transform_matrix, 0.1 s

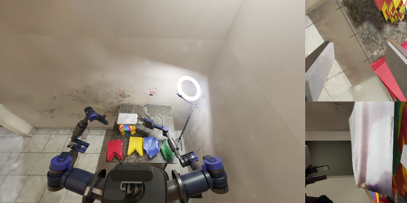R 598 68 159, 36 93 -9, 0 -10 -100, 82. L 511 391 257, 18 -10 -98, -49 -87 0, 46. Camera -96 -66 1356, 63 -1 -78, 1 -100 2
right matrix: 0.934 -0.003 0.357 0.598 -0.356 -0.098 0.929 0.068 0.032 -0.995 -0.093 0.159; gripper: 0.082
left matrix: 0.854 -0.489 0.180 0.511 -0.478 -0.872 -0.101 0.391 0.206 0.000 -0.979 0.257; gripper: 0.046

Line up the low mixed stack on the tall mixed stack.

right matrix: 0.934 -0.010 0.357 0.596 -0.356 -0.105 0.928 0.041 0.029 -0.994 -0.102 0.174
left matrix: 0.850 -0.493 0.186 0.511 -0.481 -0.870 -0.108 0.387 0.215 0.002 -0.977 0.256
